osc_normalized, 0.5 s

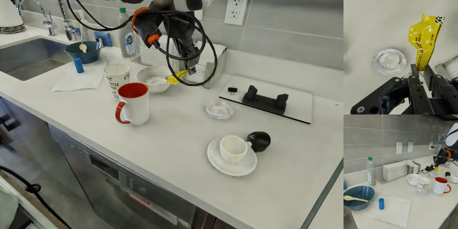R 525 -218 158, 30 -14 -95, 62 78 8, 16. Camera 66 -431 398, 66 40 -63, 51 -86 0

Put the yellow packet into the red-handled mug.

[-0.261, 0.270, 0.178, -0.289, -0.052, -0.128, 1.00]
